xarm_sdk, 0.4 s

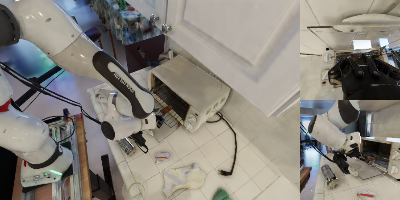R 537 11 80, 74 33 -59, -34 93 10, 41. Camera 327 -380 755, 23 57 -79, 93 -37 0
arm.set_servo_cartesian([537.2, 10.8, 79.6, 170.3, 53.4, -167.6])
arm.set_gripper_position(400)

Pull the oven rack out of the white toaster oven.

arm.set_servo_cartesian([548.1, 11.4, 82.0, 168.3, 54.3, -169.2])
arm.set_gripper_position(10)
